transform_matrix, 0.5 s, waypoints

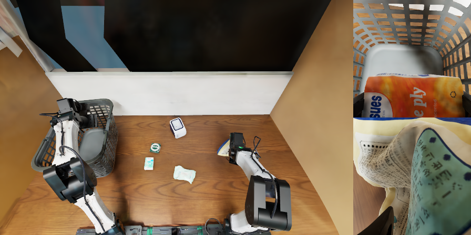R 343 -372 109, 35 -46 -82, -82 27 -50, 39. L 479 462 260, 62 14 -77, 18 -98 -4, 70. Camera -40 -1 871, 67 -2 -74, -2 -100 1
right matrix: -0.450 -0.823 0.346 0.343 -0.847 0.270 -0.458 -0.372 0.284 -0.500 -0.819 0.109; gripper: 0.039
left matrix: 0.760 0.182 0.624 0.479 0.117 -0.983 0.144 0.462 0.640 -0.036 -0.768 0.260; gripper: 0.070

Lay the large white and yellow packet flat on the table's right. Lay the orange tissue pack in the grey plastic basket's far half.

right matrix: -0.508 -0.819 0.268 0.321 -0.798 0.330 -0.504 -0.405 0.324 -0.470 -0.821 0.075; gripper: 0.035
left matrix: 0.785 0.238 0.572 0.510 0.195 -0.971 0.138 0.488 0.589 0.003 -0.808 0.164; gripper: 0.064
